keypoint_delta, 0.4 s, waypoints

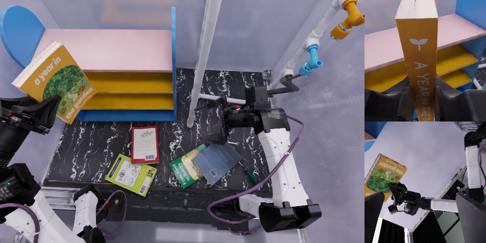R 77 566 268, -86 47 17, 17 59 -79, 96. L -318 397 257, 38 -14 92, 93 5 -37, 22. Camera 903, 2 90 44, 100 -2 0

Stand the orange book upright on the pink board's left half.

R486506490502526487508498480 L460468513418507531456511504
